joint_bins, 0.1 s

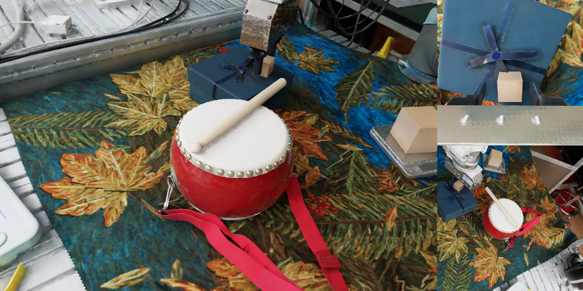R joints -33 -98 115 -107 -90 30, 405 -135 99, 0 0 -100, -89 -45 0, 58. Camera 850 320 445, -45 -59 -67, -82 56 6

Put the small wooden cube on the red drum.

128 128 128 128 128 128 134
